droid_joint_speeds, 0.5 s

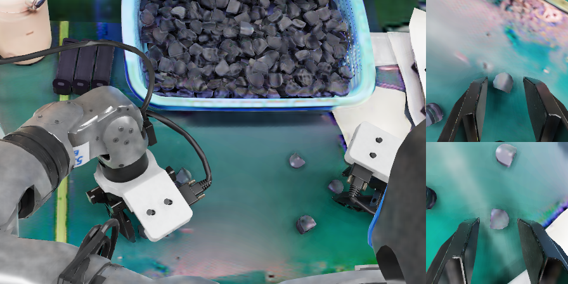R joints -57 -75 82 -30 65 27 -4, 198 -111 19, 24 44 -87, 87 -49 -1, 33. L joints -57 70 -74 1 -5 -33 -72, 152 142 17, -44 -25 -86, -51 86 1, 32. Camera -4 201 718, 34 -19 -92, -6 -98 18

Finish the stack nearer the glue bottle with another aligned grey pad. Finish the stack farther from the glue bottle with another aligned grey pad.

[0.01, 0.02, 0.00, 0.03, 0.02, -0.01, -0.01, 0.87, 0.00, -0.02, -0.01, 0.02, 0.02, 0.00, 0.01, 0.86]
